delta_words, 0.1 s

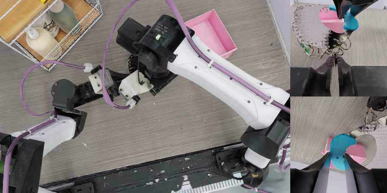R 61 596 186, 3 100 -1, -67 3 74, 28. L -41 631 172, 93 0 37, 37 -1 -93, 5. Camera 764, 0 98 18, 100 0 0

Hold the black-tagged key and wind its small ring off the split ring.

R right 0 tipaway 0 close 28 L right 0 tipaway 0 close 5
